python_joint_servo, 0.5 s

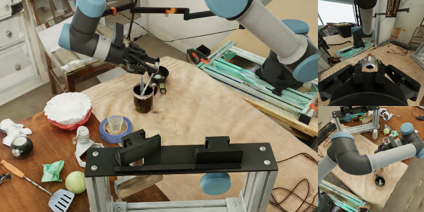R joints -207 -40 48 -32 -87 -179, 539 -108 197, -79 46 -41, 50 86 0, 42. Camera 1086 731 910, -42 -62 -67, -83 56 0
arm.servo_j([-3.610, -0.706, 0.833, -0.555, -1.518, -3.119])
arm.gripper.move(0.042)

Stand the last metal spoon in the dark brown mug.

arm.servo_j([-3.610, -0.690, 0.854, -0.583, -1.517, -3.120])
arm.gripper.move(0.059)
